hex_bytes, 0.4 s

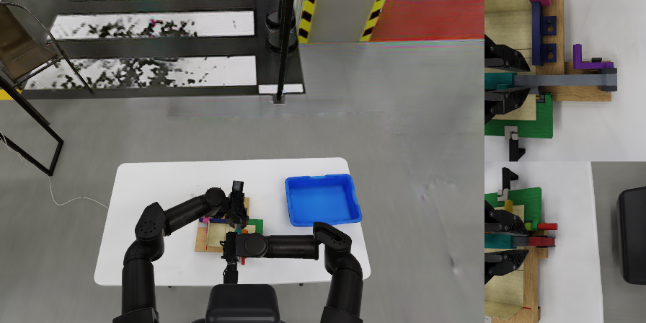R -54 1256 280, 1 98 17, -100 0 6, 23. L -47 1268 393, 0 100 0, 100 0 -7, 26. Camera 1339, -2 87 49, 100 2 0

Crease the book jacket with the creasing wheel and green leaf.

7F980B64D800800800C6780A803647801808802BD9
